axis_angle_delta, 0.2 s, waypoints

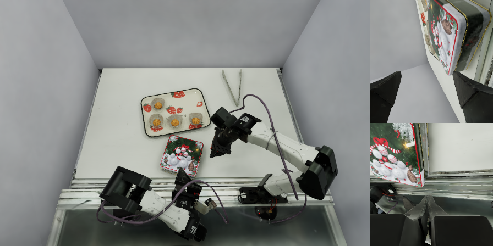R 146 -75 143, 9 28 -96, -29 -91 -30, 0. L 54 58 127, 92 -23 -31, -29 12 -95, 83. Camera -169 45 952, 50 -1 -86, -1 -100 0

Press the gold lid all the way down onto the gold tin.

right position: -0.3 -0.5 0.5; rotation: 0.48 -0.11 0.87 1.1
left gripper: 8.3
